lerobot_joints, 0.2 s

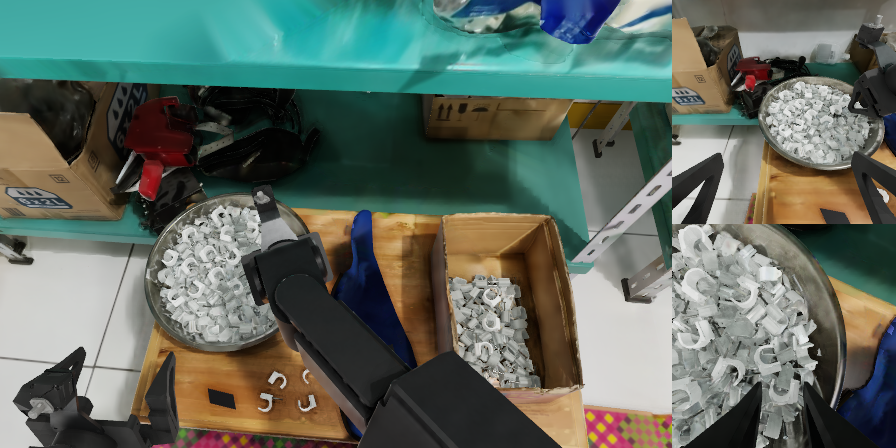R joints -59 -9 75 -36 -61 -20 49, 602 91 65, 40 18 -90, 42 -91 0, 32. L joints -3 -6 2 113 5 1 -42, 437 238 165, 93 2 -38, 2 -100 -1, 99. Camera 340 -21 711, 46 6 -89, 8 -100 -3
{"right_j1.pos": -58.6, "right_j2.pos": -8.7, "right_j3.pos": 74.9, "right_j4.pos": -36.3, "right_j5.pos": -61.0, "right_j6.pos": -20.1, "right_j7.pos": 49.1, "right_grip.pos": 32, "left_j1.pos": -2.7, "left_j2.pos": -5.6, "left_j3.pos": 1.8, "left_j4.pos": 112.9, "left_j5.pos": 5.0, "left_j6.pos": 1.1, "left_j7.pos": -42.4, "left_grip.pos": 99}

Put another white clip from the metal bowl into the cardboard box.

{"right_j1.pos": -58.3, "right_j2.pos": -9.0, "right_j3.pos": 74.8, "right_j4.pos": -35.1, "right_j5.pos": -61.1, "right_j6.pos": -19.4, "right_j7.pos": 48.6, "right_grip.pos": 33, "left_j1.pos": -2.7, "left_j2.pos": -5.6, "left_j3.pos": 1.8, "left_j4.pos": 112.9, "left_j5.pos": 5.0, "left_j6.pos": 1.1, "left_j7.pos": -42.4, "left_grip.pos": 99}
